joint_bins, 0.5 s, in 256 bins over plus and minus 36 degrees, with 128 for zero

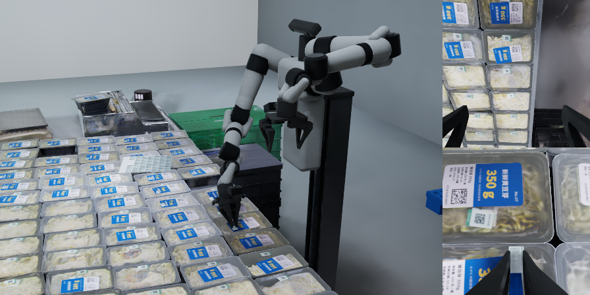R joints -22 -9 -62 -75 -8 41 -36, 376 272 75, 1 65 -76, 100 0 1, 12. L joints -73 108 -62 -110 8 -8 -81, 297 450 397, 3 0 -100, -100 1 -3, 89. Camera 920 1635 878, -32 -88 -34, -94 34 0

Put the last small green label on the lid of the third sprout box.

129 124 129 137 126 123 129 29 128 128 128 128 128 128 128 252
